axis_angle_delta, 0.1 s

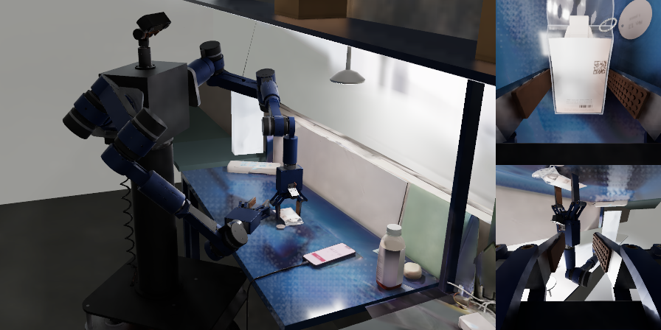R 420 -149 128, 4 100 0, -100 4 1, 38. L 464 23 11, -1 0 -100, -76 -65 0, 68. Camera 935 -1677 843, -32 88 -34, 94 34 0

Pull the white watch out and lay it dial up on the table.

right position: 0.0 0.4 -0.1; rotation: 0.03 0.95 0.32 0.1; gripper: 4.0
left position: -0.3 0.2 3.4; rotation: 0.01 -0.09 -1.00 5.5; gripper: 2.8
